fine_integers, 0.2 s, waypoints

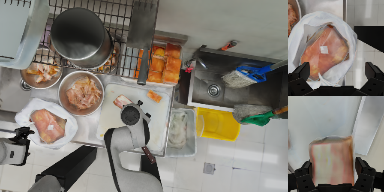R 527 -122 134, 2 3 -100, -86 51 0, 62. L 323 297 309, -4 -1 -100, -100 0 4, 85. Camera 562 -169 1118, 6 0 -100, 16 -99 1
52690,-12225,13424,-15472,26991,192,6154,32326,29683,30902,21994,-21901,-291,8492

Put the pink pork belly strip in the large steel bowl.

53940,-4075,13215,-16348,26870,-36,2250,32323,29682,30900,21993,-21901,-292,8493
